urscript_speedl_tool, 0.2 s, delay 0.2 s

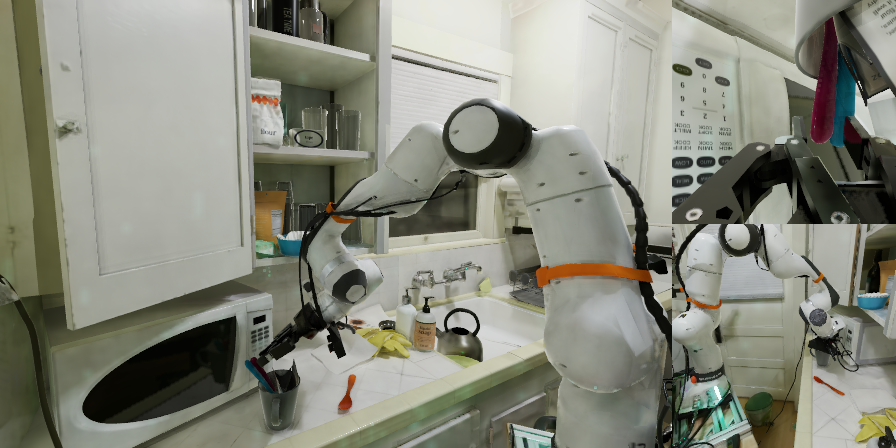R -173 396 746, -79 60 -13, 8 -11 -99, 34. Camera 541, 0 10 100, 100 0 0

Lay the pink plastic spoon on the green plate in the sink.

speedl(in_tool([0.000, 0.000, 0.007, 0.00, 0.00, 0.00]), a=5)
rq_move(155)
